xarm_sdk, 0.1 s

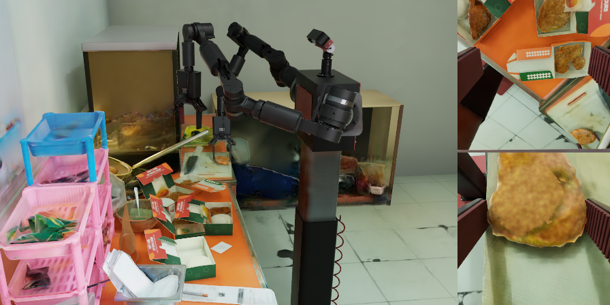R 319 -398 28, 4 50 -87, 100 -7 0, 76. L 483 58 341, 0 -1 -100, 70 -72 1, 85. Camera 508 1778 859, -10 -93 -34, -99 10 0
right.set_servo_cartesian([319.4, -398.2, 28.4, 180.0, -30.0, 86.0])
right.set_gripper_position(752)
left.set_servo_cartesian([483.2, 57.7, 341.2, 179.6, 0.2, 44.2])
left.set_gripper_position(845)

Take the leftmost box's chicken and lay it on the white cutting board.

right.set_servo_cartesian([319.3, -398.2, 29.3, 179.9, -30.1, 86.0])
right.set_gripper_position(850)
left.set_servo_cartesian([482.6, 58.0, 337.7, 179.8, -0.3, 44.6])
left.set_gripper_position(850)
